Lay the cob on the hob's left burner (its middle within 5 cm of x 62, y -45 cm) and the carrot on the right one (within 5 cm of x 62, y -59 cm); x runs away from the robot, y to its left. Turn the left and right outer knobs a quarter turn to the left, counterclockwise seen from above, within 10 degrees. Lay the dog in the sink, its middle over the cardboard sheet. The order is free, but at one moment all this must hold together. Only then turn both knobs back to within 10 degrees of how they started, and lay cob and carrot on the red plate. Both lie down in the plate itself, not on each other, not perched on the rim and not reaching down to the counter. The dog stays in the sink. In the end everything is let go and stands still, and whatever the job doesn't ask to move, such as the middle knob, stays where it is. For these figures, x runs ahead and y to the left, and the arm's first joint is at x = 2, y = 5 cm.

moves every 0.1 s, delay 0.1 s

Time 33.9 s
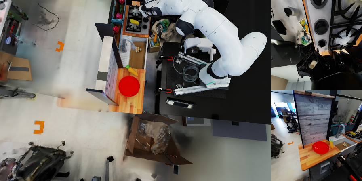C577 R530775507502593537403493524048e582666392

R501502501
R502503500
R501502500
hold
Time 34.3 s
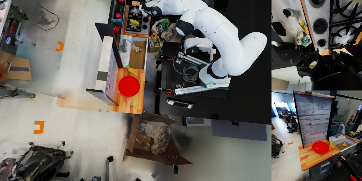C577 R530776508501593537404491526048e583667393

hold
hold
R500507498499499500500
R500512497
R499516497498499500500
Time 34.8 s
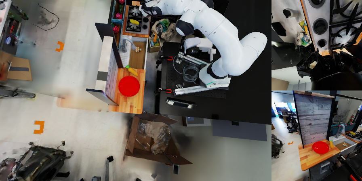C577 R530777507501593536404491526048e583668393

R499515498
R498514499
R497512501
R497511501
